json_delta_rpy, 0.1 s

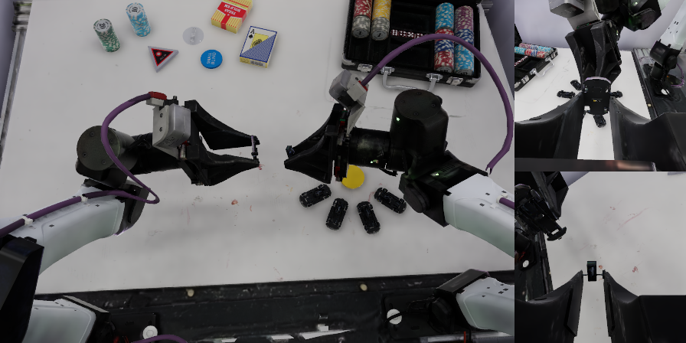R 254 -51 174, 30 93 -19, 86 -35 -38, 28. L 241 23 230, 1 -99 15, -100 0 2, 29. Camera -24 28 803, 37 -2 -93, -7 -100 0

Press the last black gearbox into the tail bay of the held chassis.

{"right": {"position": {"x": 0.3, "y": 1.8, "z": 3.5}, "rotation": {"roll": 2.9, "pitch": -4.9, "yaw": 3.7}, "grip": 0.00}, "left": {"grip": 0.00}}
